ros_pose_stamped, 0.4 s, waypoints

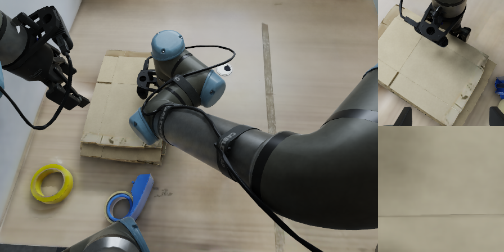R 514 147 8, 0 3 -100, 100 4 0, 87. L 400 323 283, 18 -28 -94, -82 -57 1, 88. Camera 91 37 796, 43 6 -90, 12 -99 -1
right_pose: {position: {x: 0.5137, y: 0.1473, z: 0.0078}, orientation: {x: -0.694, y: -0.720, z: -0.012, w: 0.011}}
right_gripper: {position: 0.0872}
left_pose: {position: {x: 0.4003, y: 0.3231, z: 0.2826}, orientation: {x: 0.873, y: -0.458, z: 0.147, w: 0.082}}
left_gripper: {position: 0.0876}

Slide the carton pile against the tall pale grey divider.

right_pose: {position: {x: 0.5113, y: 0.1750, z: 0.0075}, orientation: {x: -0.693, y: -0.720, z: -0.012, w: 0.011}}
right_gripper: {position: 0.0876}
left_pose: {position: {x: 0.3869, y: 0.3344, z: 0.3031}, orientation: {x: 0.891, y: -0.423, z: 0.148, w: 0.075}}
